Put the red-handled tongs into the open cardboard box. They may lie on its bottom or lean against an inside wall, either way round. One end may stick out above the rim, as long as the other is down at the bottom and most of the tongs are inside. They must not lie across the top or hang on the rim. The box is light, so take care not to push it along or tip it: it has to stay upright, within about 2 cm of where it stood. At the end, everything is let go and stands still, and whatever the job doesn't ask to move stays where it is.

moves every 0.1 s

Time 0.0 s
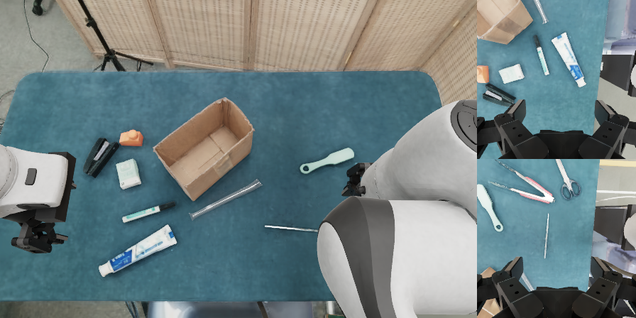C569 R549640275499600498500498400085e549554158 L423638280501600500503500400085e423553161

R505508502500495499500
R509516503501489498500
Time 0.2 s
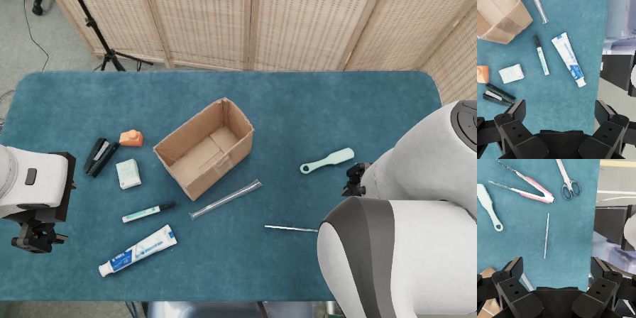C569 R549640275499600498502498400085e549554158 L423638280501600500503500400085e423553161

R516529506501482497500
R522540507501477497500
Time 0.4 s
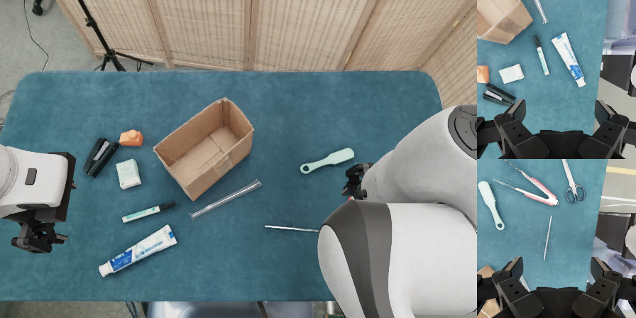C569 R551643276501600499511499401085e549553159 L423638280501600500503500400085e423553161

R527552509501471496500
R530559511501467496500
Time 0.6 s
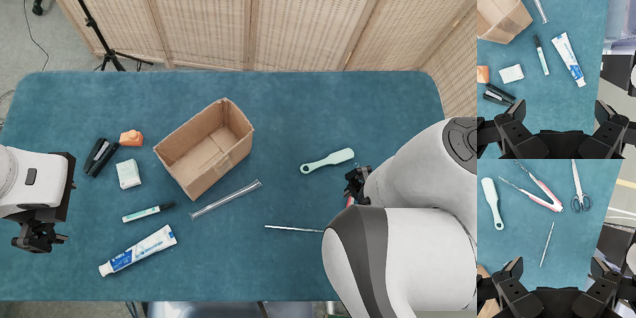C569 R556649277503600501524500403085e550552162 L423638280501600500503500400085e423553161

R530562511502464495500
R530563511502463495500
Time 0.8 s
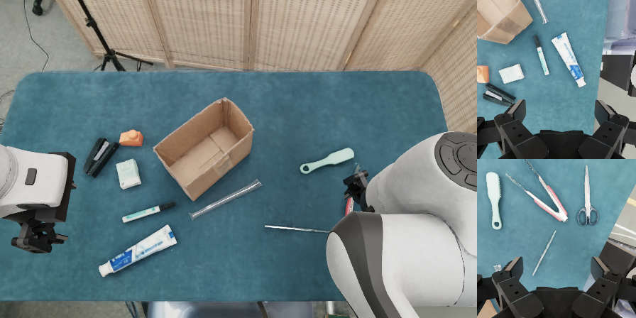C569 R561657279505600503541501409085e551551166 L423638280501600500503500400085e423553161

R529562511502462495500
R529562512502462496500
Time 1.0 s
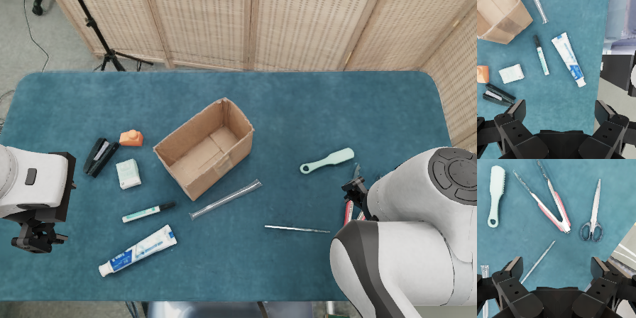C569 R565665281506600506557502418085e553549172 L423638280501600500503500400085e423553161

R529562512503462496500
R529562512503462497500
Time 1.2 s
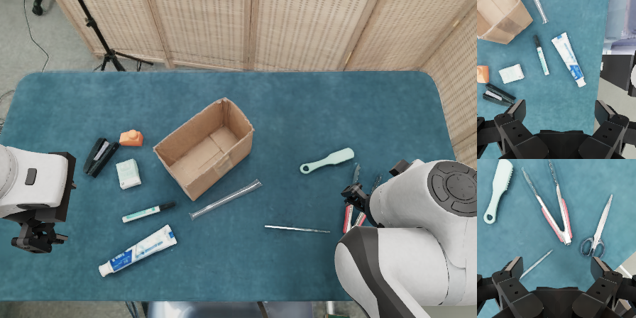C569 R569673283506599510572503430085e554547179 L423638280501600500503500400085e423553161

R526558510502466497500
R523554509502471497500
